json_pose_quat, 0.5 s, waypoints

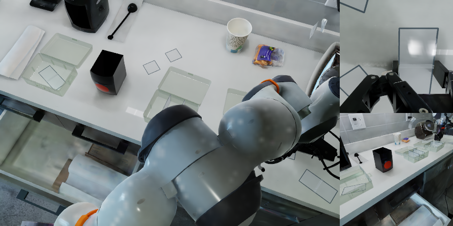R 410 -511 10, 1 0 -100, 24 97 0, 50. Camera -1 -151 962, 45 4 -89, 9 -100 0
{"arm": {"position": [0.410, -0.511, 0.010], "rotation": [0.005, 0.122, 0.992, -0.001], "gripper": 0.050}}

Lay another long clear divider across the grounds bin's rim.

{"arm": {"position": [0.412, -0.493, 0.080], "rotation": [0.001, 0.100, 0.995, 0.002], "gripper": 0.010}}
